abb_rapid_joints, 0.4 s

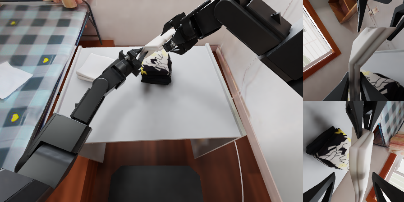R joints -62 24 57 -86 26 65 2, 661 -35 249, 43 52 -74, 48 56 67, 64. L joints 23 -15 -25 78 -6 -18 13, 664 57 204, 74 -66 11, -55 -69 -47, 18. Torso joints 60. Base. Camera 219 27 572, 50 0 -86, 0 -100 0
T_ROB_R: MoveAbsJ [-62.1,23.6,56.7,-86.1,26.5,65.1,1.8], vmax, fine, tool0;
T_ROB_R: g_MoveTo 64.2;
T_ROB_L: MoveAbsJ [22.9,-15.1,-25.1,78.4,-5.7,-17.7,12.5], vmax, fine, tool0;
T_ROB_L: g_MoveTo 17.8;
Set_torso [60.0];
Set_base [0.0,0.0,0.0];

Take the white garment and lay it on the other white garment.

T_ROB_R: MoveAbsJ [-62.1,24.1,56.1,-86.8,24.6,67.4,3.3], vmax, fine, tool0;
T_ROB_R: g_MoveTo 65.4;
T_ROB_L: MoveAbsJ [22.9,-15.1,-25.1,78.4,-6.2,-17.7,12.0], vmax, fine, tool0;
T_ROB_L: g_MoveTo 0.0;
